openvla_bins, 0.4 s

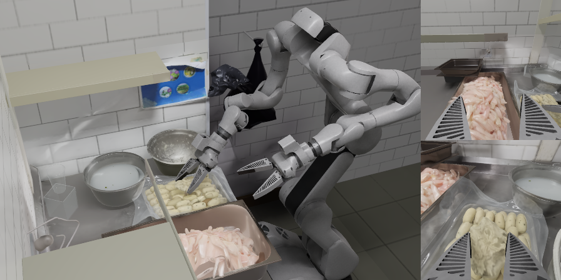R -102 176 1937, -60 80 4, -56 -46 69, 76. L 126 147 1658, -88 46 -7, -34 -54 77, 119. Camera 1345, 0 -83 -56

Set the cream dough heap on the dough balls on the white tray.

127 135 134 132 131 126 158 128 128 128 128 128 128 253
